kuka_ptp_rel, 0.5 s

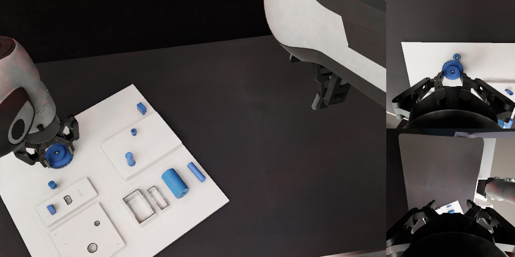R joints 0 -40 0 -152 -1 113 44, 339 -252 316, 2 -1 -100, -100 -3 -2, 85. L joints 29 19 -31 -143 24 157 -92, 454 206 33, -2 0 -100, 42 -91 -1, 45. Camera 1 -6 797, 51 -10 -85, -20 -98 0

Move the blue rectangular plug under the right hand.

L: PTP_REL {A1 1.49, A2 -4.33, A3 -6.36, A4 1.86, A5 -7.46, A6 -6.00, A7 2.10}
L: GRIP(31.9)
